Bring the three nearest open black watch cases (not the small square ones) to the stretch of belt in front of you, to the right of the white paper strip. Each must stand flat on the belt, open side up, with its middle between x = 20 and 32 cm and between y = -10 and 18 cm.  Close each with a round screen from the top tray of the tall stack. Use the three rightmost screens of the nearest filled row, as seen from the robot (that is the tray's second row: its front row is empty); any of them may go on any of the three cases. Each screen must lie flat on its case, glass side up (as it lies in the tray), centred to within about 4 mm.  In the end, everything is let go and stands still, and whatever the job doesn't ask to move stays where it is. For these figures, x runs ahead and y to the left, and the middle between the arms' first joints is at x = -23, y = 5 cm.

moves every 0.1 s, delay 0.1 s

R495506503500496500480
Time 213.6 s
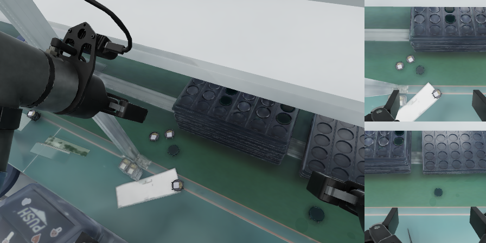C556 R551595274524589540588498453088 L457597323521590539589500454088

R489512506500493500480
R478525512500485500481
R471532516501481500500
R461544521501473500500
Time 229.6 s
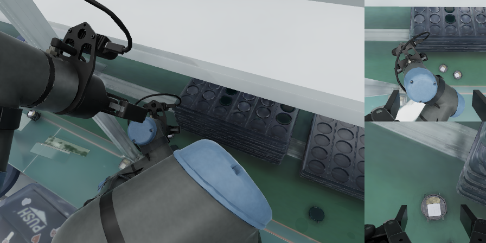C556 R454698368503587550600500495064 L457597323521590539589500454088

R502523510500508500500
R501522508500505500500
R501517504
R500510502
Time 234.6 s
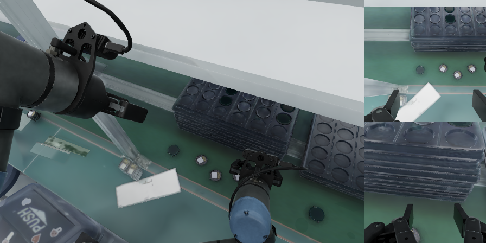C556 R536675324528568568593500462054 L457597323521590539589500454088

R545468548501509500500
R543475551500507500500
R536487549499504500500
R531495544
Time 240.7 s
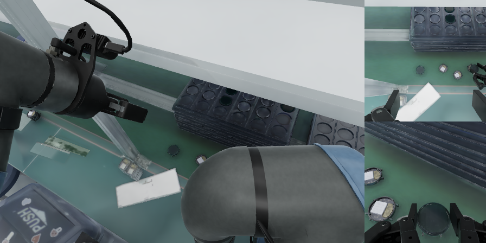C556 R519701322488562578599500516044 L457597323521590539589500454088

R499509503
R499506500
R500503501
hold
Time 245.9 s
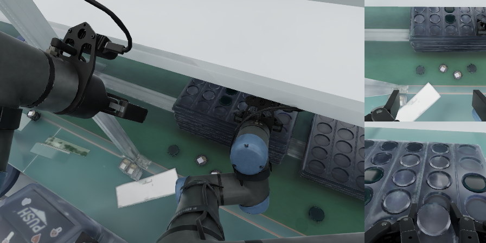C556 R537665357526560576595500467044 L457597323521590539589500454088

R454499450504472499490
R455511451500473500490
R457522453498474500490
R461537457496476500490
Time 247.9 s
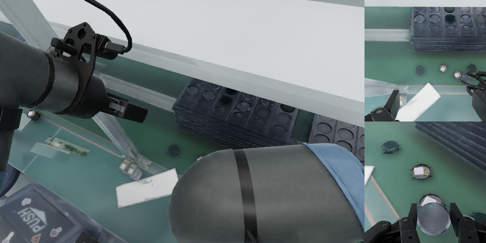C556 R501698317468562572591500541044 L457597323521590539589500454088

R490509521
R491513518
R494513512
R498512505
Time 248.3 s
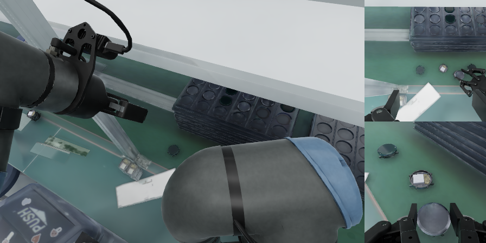C556 R498701323468562572591500541044 L457597323521590539589500454088

R499509503
R500505501
hold
hold
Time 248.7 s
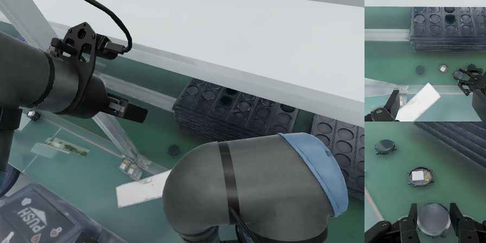C556 R498704324468562571591500541044 L457597323521590539589500454088

hold
R500491500500500500514
R501483501500501500510
R505467504501506500510
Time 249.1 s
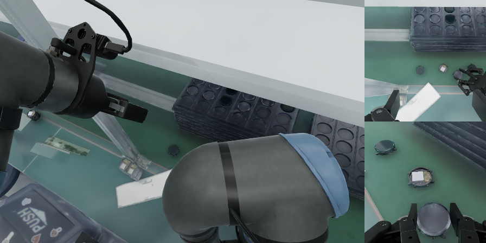C556 R498703324468562571591500540045 L457597323521590539589500454088

R508458507501511500507
R515451512501521500500
R519452517501527500500
R524456523501533500500
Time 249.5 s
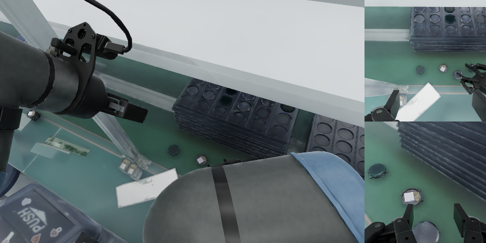C556 R503687328485562577598500519053 L457597323521590539589500454088

R524458527501534500500
R527460537499535500500
R529460546497534501500
R532466556496529502500
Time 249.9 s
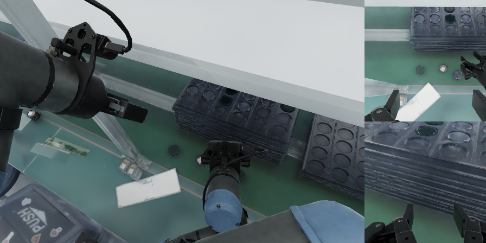C556 R512672341519563575597499476053 L457597323521590539589500454088

R533471560495524502500
R532485557496516501500
R529494551497510501500
R521503536499504501500
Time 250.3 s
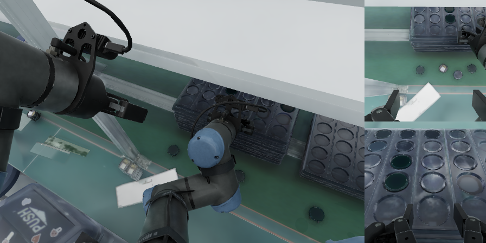C556 R523665361535567566589499454053 L457597323521590539589500454088

R515503527
R507503512
R504502505
hold
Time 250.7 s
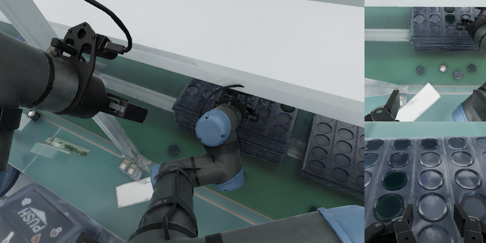C556 R527666368535567565588500453053 L457597323521590539589500454088

hold
R504504506
R507507511
R509510515
R507511514
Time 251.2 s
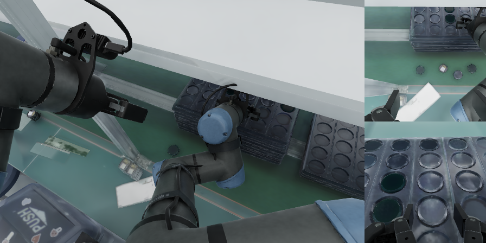C556 R528668371535567565588500453053 L457597323521590539589500454088

R505511509
R502509504
R501506500
R500505500
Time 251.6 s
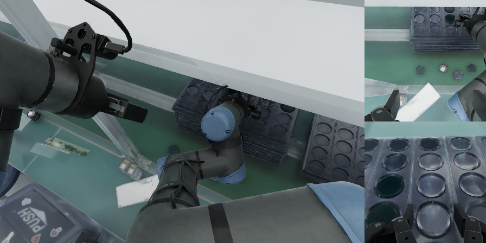C556 R530671373535567565588500453053 L457597323521590539589500454088

R500504500500500500494
R500505500500500500494
R500505499499500500494
R500504499
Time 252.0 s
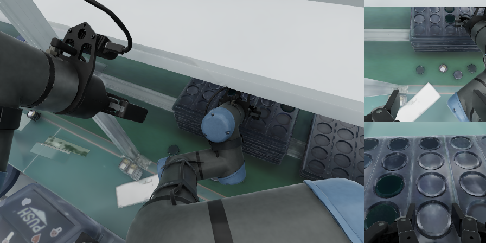C556 R530671374535567566588500453047 L457597323521590539589500454088

R500502499499500500460
R500500499499500500460
R500500499499500500460
R500500499500500500460
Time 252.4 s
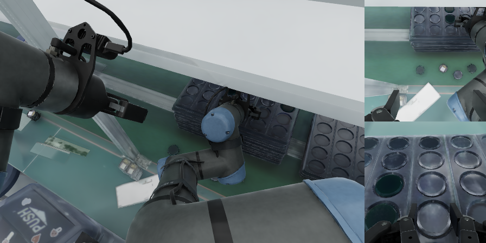C556 R530672373535567565588500453044 L457597323521590539589500454088

R500500500500500500460
R500500500500500500460
hold
hold
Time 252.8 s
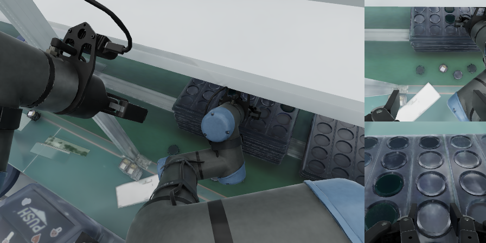C556 R530672373535567565588500453044 L457597323521590539589500454088

hold
R498492498501499499490
R497484496
R487480484505493497490
R479483474509488496490
R465489458511479496490
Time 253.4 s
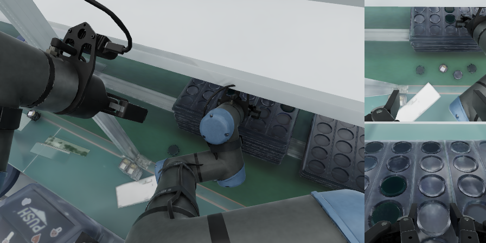C556 R526667368532563571591500459044 L457597323521590539589500454088

R459491450511476497490
R455499448507474498490
R456506452503475499490
R457525460498477500490
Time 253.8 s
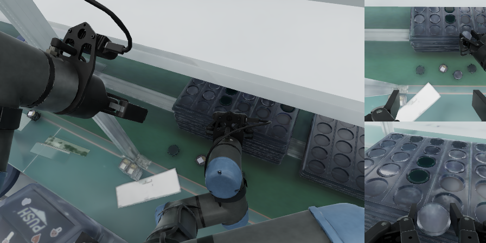C556 R511666351510555583599500489044 L457597323521590539589500454088

R457539463496479500490
R457553468495484500490
R457556470494488499490
R464553475495492500490
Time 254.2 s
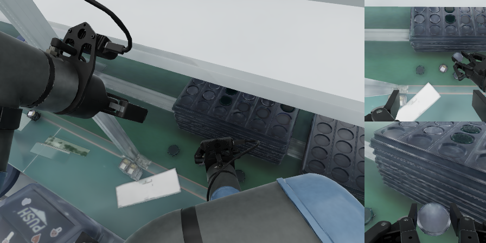C556 R496682338491559580599500511044 L457597323521590539589500454088

R471549479496495499490
R483537485498497500490
R489528489
R497513495
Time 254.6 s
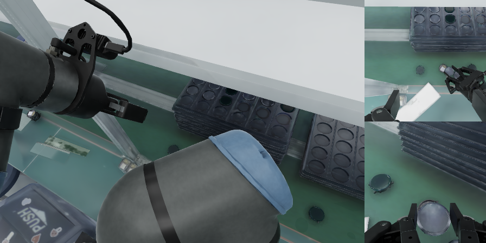C556 R488696332488562577599500515044 L457597323521590539589500454088

R498506498
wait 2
R499501505
R498502511
R497506519
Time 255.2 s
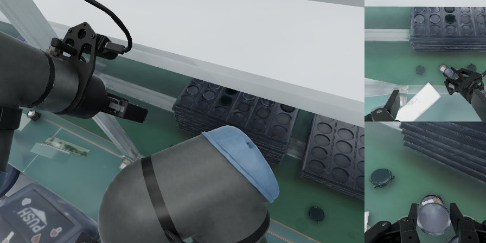C556 R487698333488562577599500516044 L457597323521590539589500454088

R497509522
R497513518
R498513512
R500512505
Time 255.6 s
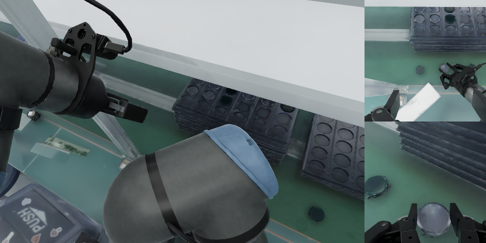C556 R486701339488562577599500516044 L457597323521590539589500454088

R500509503
R500505500
hold
hold
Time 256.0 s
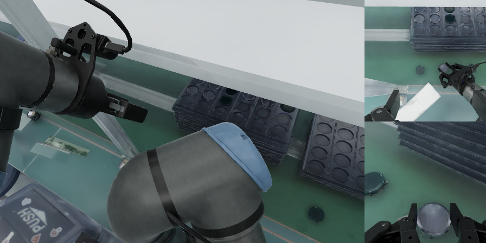C556 R486704340488562577599500516044 L457597323521590539589500454088

hold
R500492500500500500514
R500485499500500500510
R504474495496500499510
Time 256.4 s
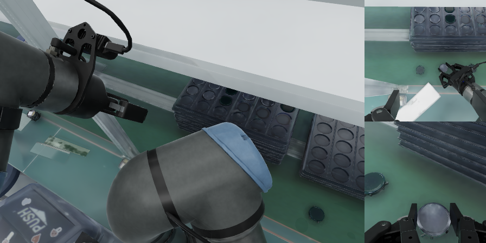C556 R486703340488562577599500516045 L457597323521590539589500454088

R508469492493500499507
R515471483487501498500
R518479477483501498500
R517486464477504497500
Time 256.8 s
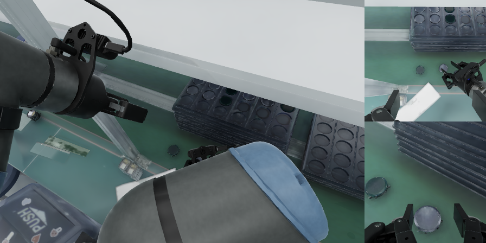C556 R490693335490573567599499515053 L457597323521590539589500454088

R513486457474506498500
R507487454476508498500
R504488458479508498500
R501491470485506499500
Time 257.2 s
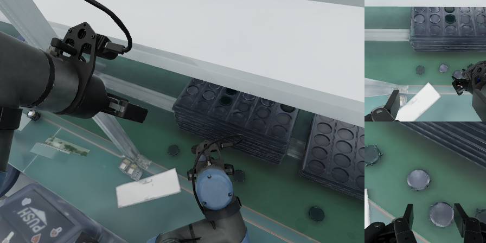C556 R494690321496589546600500508053 L457597323521590539589500454088

R501493478488505500500
R500496490495502500500
R500498496
hold
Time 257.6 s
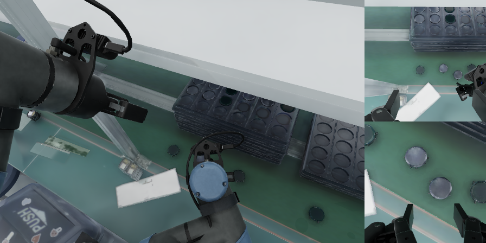C556 R494688314500594534600499503053 L457597323521590539589500454088

hold
hold
hold
hold
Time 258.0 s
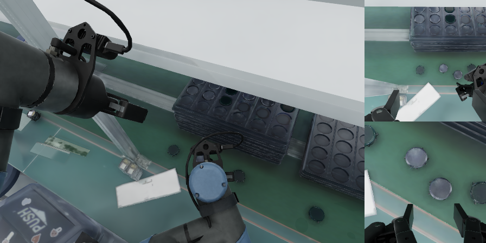C556 R494688314500594534600499503053 L457597323521590539589500454088

hold
hold
hold
hold
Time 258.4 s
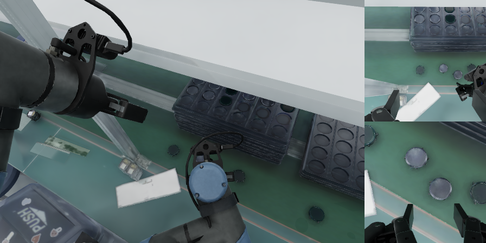C556 R494688314500594534600499503053 L457597323521590539589500454088

hold
hold
hold
hold
